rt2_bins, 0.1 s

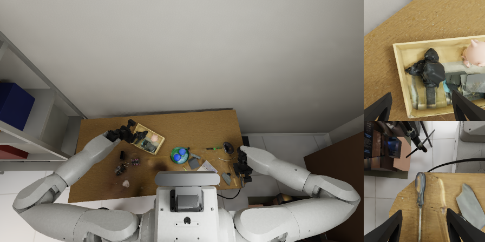R 257 -373 102, -46 -16 -88, -8 99 -14, 51. L 545 321 134, 45 -33 -83, -60 -80 0, 69. Camera 67 21 1315, 43 -2 -90, -3 -100 1

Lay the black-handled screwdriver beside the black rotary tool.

0 127 126 124 128 128 128 113 128 128 128 128 128 128 58
